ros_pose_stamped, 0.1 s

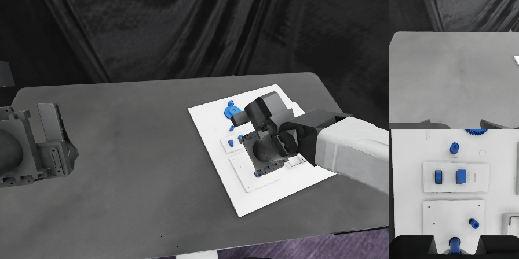R 307 -186 57, 31 -8 -95, 19 -97 15, 13. L 330 246 232, 73 -1 -68, -3 -100 -1, 74. Camera 157 40 536, 53 -13 -84, -17 -98 4
right_pose: {position: {x: 0.3068, y: -0.1861, z: 0.0567}, orientation: {x: 0.981, y: 0.108, z: 0.150, w: 0.059}}
right_gripper: {position: 0.0133}
left_pose: {position: {x: 0.3303, y: 0.2464, z: 0.2321}, orientation: {x: 0.917, y: -0.014, z: 0.400, w: 0.001}}
left_gripper: {position: 0.0736}

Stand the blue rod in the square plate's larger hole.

right_pose: {position: {x: 0.3057, y: -0.1870, z: 0.0558}, orientation: {x: 0.981, y: 0.101, z: 0.157, w: 0.045}}
right_gripper: {position: 0.0000}
left_pose: {position: {x: 0.3303, y: 0.2463, z: 0.2319}, orientation: {x: 0.917, y: -0.014, z: 0.399, w: 0.001}}
